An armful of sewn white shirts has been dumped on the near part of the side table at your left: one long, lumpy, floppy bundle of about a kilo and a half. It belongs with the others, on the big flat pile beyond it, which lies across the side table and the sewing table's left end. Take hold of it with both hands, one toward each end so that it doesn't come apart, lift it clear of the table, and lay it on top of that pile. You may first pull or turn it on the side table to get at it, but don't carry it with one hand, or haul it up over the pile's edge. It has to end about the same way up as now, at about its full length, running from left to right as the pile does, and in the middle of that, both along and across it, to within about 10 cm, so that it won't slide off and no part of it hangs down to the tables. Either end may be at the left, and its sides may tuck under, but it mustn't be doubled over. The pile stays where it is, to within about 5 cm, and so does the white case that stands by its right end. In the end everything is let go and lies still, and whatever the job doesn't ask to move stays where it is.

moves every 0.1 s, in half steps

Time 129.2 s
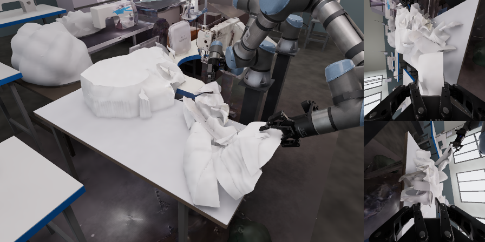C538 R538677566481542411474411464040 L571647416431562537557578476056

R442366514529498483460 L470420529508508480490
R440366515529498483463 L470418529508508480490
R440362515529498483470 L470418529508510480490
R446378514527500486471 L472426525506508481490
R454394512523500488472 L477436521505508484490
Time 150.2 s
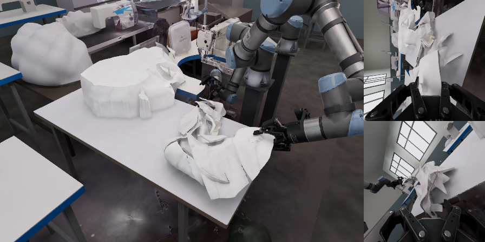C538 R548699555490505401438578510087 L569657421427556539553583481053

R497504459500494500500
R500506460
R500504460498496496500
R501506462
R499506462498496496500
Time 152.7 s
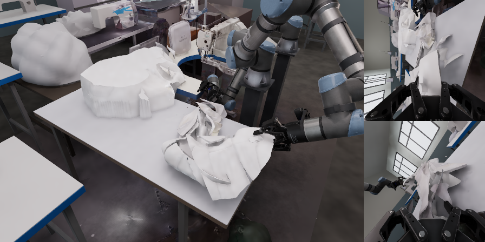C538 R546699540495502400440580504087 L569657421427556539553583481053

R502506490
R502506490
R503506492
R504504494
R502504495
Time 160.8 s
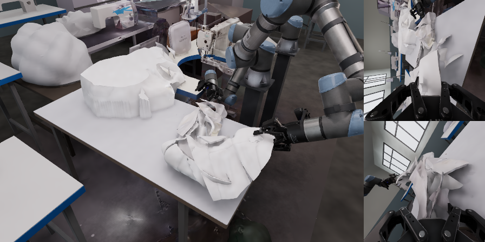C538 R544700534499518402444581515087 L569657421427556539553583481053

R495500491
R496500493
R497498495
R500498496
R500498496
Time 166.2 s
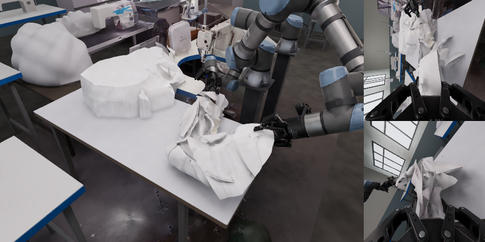C538 R542685538499528404452584525071 L568652422428557540554582481053

R489454514508504494490 L497484499501502493490
R489456514508504494490 L497484499501502493490
R489460514506502495490 L497484499500502496490
R491464513506502495490 L497486499500502496490
R490466512506502495490 L497486499
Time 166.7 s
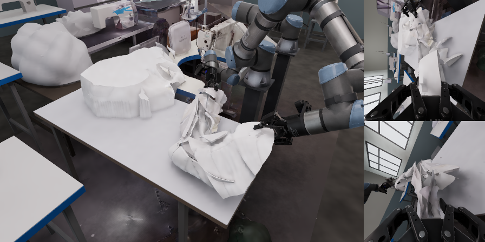C538 R541680541499533406456584530068 L568650422430559541557580481053

R492468511504502496490 L497486499500502496490
R492470511 L498488501
R491472509504502498490 L498488501
R493474508 L498490501
R492476506504502498490 L497490499501502497490
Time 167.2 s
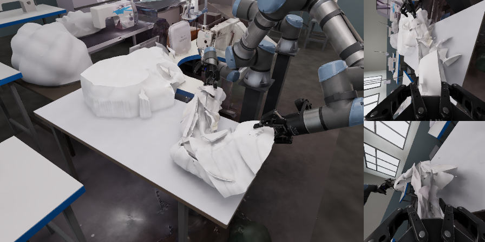C538 R540677542499536407458585533066 L568649422432560542558579481053

R494476505 L497490499
R496478504 L499492498
R496480504502500499490 L499492498
R496480504 L499494498
R495482503 L499494498499500498490
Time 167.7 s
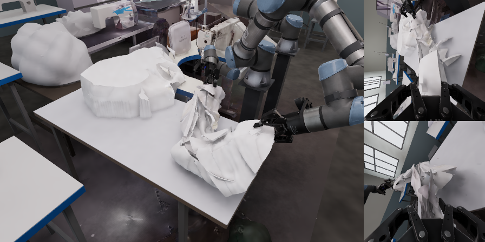C538 R539675543499537407459584535065 L568648422432560542558579481053

R495482503502500499490 L497496499
R495482503 L498496501
R496482502 L500494500499500498490
R496482502 L500494500
R496482502502502499490 L500496500
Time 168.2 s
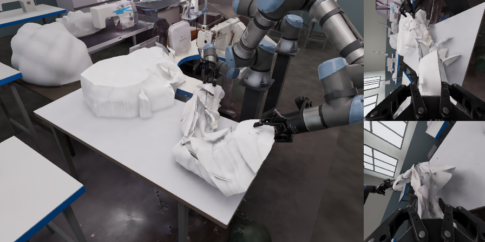C538 R539674544499538408460584536064 L568647422433561542559578480053

R495482503 L500496500501502497490
R495482503
R495482503 L500496500
R496482504
R496482502
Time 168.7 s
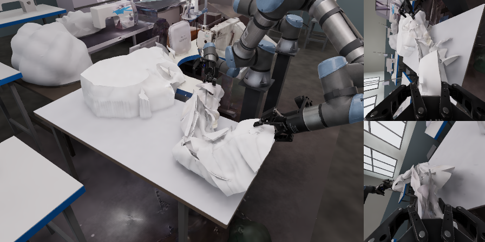C538 R538674545498539408461584537063 L568646422434562543560578480053

R496484502
R497486499
R497488499
R499488498
R499488498
R499490498
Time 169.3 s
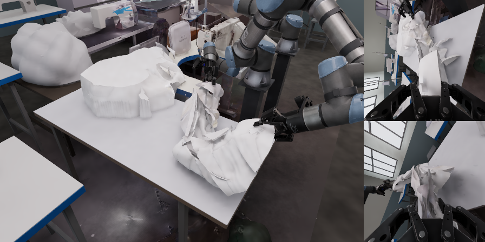C538 R538672545498539408461584537062 L568646422434562543560578480053

R499494498
hold
hold
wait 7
R496488511509500495490 L497488499501500497490
R491472522516502492490 L497476499499502494490
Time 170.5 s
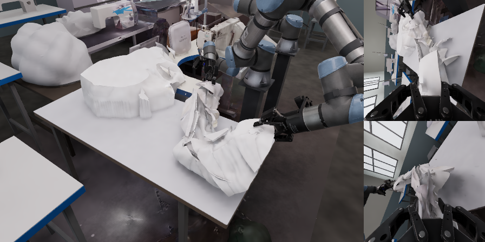C538 R538671545498540408461584537061 L567646422434562543560578480052

R481440543529504486490 L494454501499504489490
R473410563538506483490 L491432500499506485490
R466390575546506479490 L488414504500508482490
R466376584551506477490 L485404505499508480490
R468368588552506478490 L483398511499508480490
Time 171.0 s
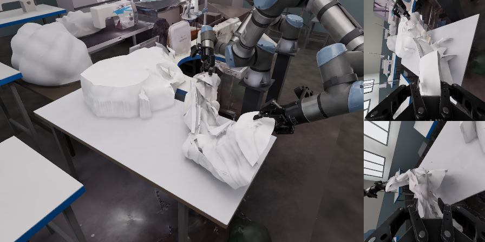C538 R534660552500554416468579552060 L566639422439565545564574479053

R469364590550508479490 L480394514502510481490
R471358589549508482490 L477390521502510481490
R472356586546508484490 L474386524502510481490
R476372577540506486490 L476396523501508484490
R481390568535506489490 L478408522500508487490
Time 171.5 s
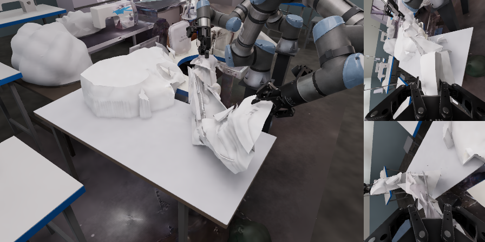C538 R529639565504575434478566572061 L563623425449570549570567477052

R487422549525504492460 L483434515500504491490
R492450533516502496460 L489454510499504494490
R495472521510502497460 L494472505
R497486513 L496482502
R497492508 L498488501
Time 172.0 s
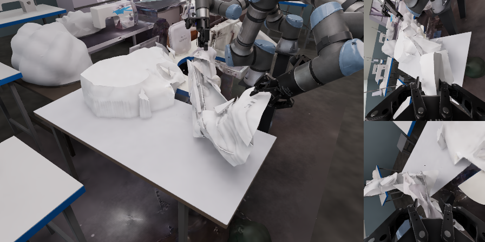C538 R528631569506580440481560578063 L561617427452572550572565476052

R496496506 L498490501
R498496505 L498492501
R497498504 L499492498
L499494498
L499494498
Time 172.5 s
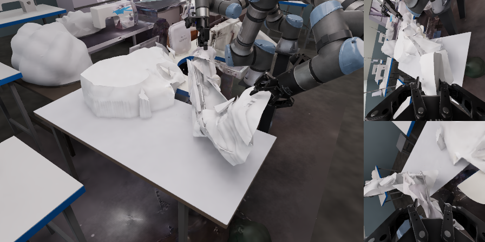C538 R528630570506580441481559578063 L561616427452572550572565475051

L500496500
L500496500
hold
R492494502 L490490503
R485486505496500502490 L480482505501498497490
R473472509496500500490 L462468510502498495490
R464460514494502501490 L447456515503498492490
R464450518493502499490 L438444520503498492490
R466442522493504499490 L434436524503500492490
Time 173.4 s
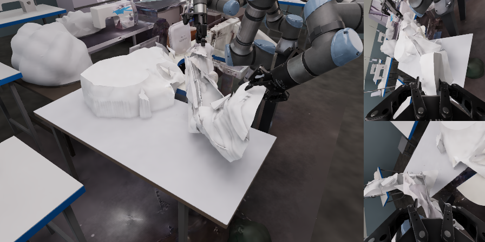C538 R523625572505579439482561577063 L556611428454573550574563476051

R472436525493506499490 L435430526503502492490
R477432530493506499490 L434428529504504494490
R487426531493508499490 L437424530502504495490
R492420533494508501490 L439424531502506495490
R499428530494508501490 L446432527502504495490
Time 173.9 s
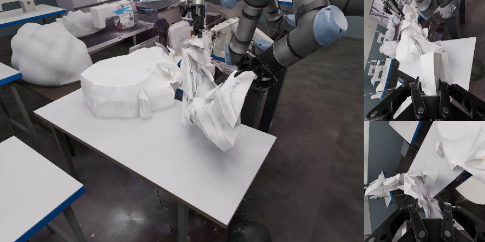C538 R520616576503577436484563576061 L546600433457574552576561476051

R505436527496506500490 L456440524502504495490
R505456518 L471458517
R505474511 L481472512
R504486504 L490484507
R505494502 L495492503
